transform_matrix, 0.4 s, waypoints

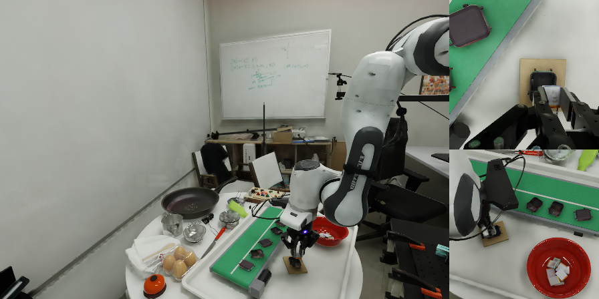R 491 62 61, 7 -12 -99, -83 -56 1, 21. Camera 331 745 604, 53 -81 -24, -84 -54 -4
matrix: 0.558 -0.827 0.070 0.491 -0.818 -0.563 -0.118 0.062 0.137 0.009 -0.991 0.061; gripper: 0.021

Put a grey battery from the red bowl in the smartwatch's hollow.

matrix: 0.550 -0.832 0.076 0.497 -0.823 -0.555 -0.119 0.064 0.141 0.003 -0.990 0.055; gripper: 0.000
